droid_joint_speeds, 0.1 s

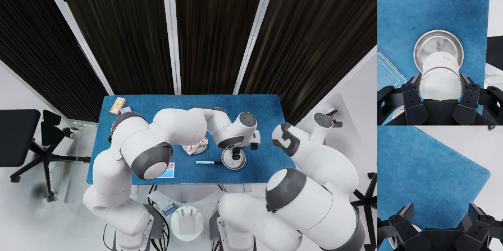R joints -7 -18 -34 -156 -14 142 -14, 313 -496 176, 4 1 -100, -86 -50 -4, 85. L joints -29 20 -29 -120 14 138 -20, 319 -242 140, 1 -2 -100, -100 2 -1, 58. Camera -119 -9 1199, 48 0 -88, 2 -100 1

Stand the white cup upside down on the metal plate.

[0.00, 0.00, 0.01, -0.01, -0.01, 0.00, 0.02, 0.00, -0.11, 0.21, 0.14, -0.01, 0.14, 0.23, -0.09, 0.31]
